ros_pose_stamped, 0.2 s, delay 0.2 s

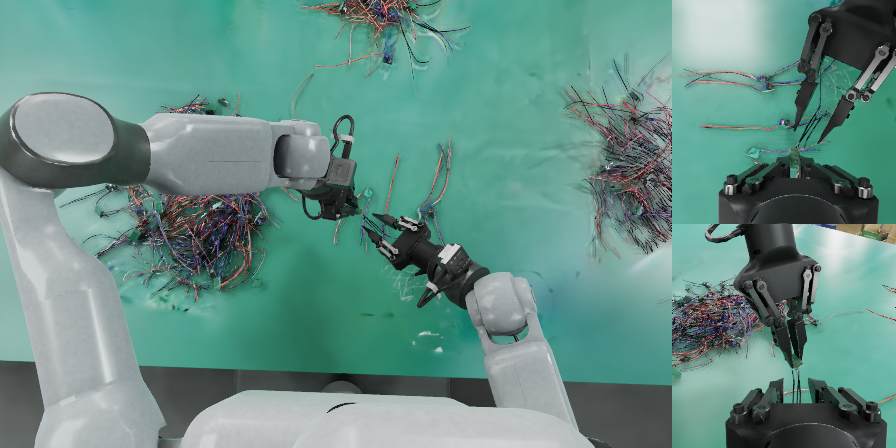R 367 -41 120, 49 64 -59, 79 -61 0, 30. L 390 -10 116, -6 -36 -93, -98 18 0, 11. Camera 145 17 1244, 19 1 -98, 4 -100 0
right_pose: {position: {x: 0.3667, y: -0.0409, z: 0.1203}, orientation: {x: -0.801, y: -0.391, z: -0.407, w: 0.200}}
right_gripper: {position: 0.0299}
left_pose: {position: {x: 0.3903, y: -0.0096, z: 0.1164}, orientation: {x: 0.629, y: -0.755, z: 0.120, w: 0.142}}
left_gripper: {position: 0.0111}

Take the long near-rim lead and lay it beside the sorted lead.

right_pose: {position: {x: 0.3667, y: -0.0409, z: 0.1203}, orientation: {x: -0.801, y: -0.391, z: -0.407, w: 0.201}}
right_gripper: {position: 0.0302}
left_pose: {position: {x: 0.3906, y: -0.0082, z: 0.1365}, orientation: {x: 0.631, y: -0.754, z: 0.119, w: 0.142}}
left_gripper: {position: 0.0000}
